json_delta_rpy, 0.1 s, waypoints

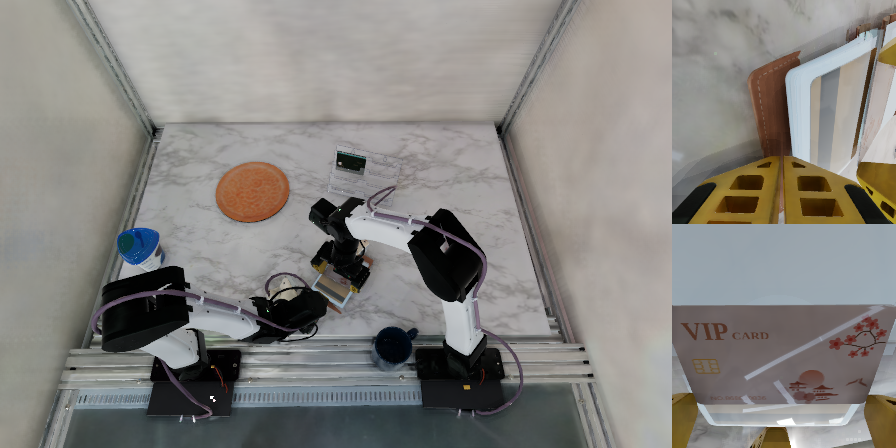R 205 -23 29, -22 13 -97, -52 -85 0, 85. L 151 15 13, 52 -45 -72, 55 -47 69, 0. Camera -173 -10 954, 51 -1 -86, -1 -100 1

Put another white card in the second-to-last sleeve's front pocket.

{"right": {"position": {"x": 10.5, "y": -7.4, "z": -1.9}, "rotation": {"roll": -1.1, "pitch": -1.3, "yaw": -0.5}, "grip": 0.88}, "left": {"position": {"x": 0.7, "y": -1.1, "z": 0.2}, "rotation": {"roll": -0.3, "pitch": -0.2, "yaw": 0.1}}}
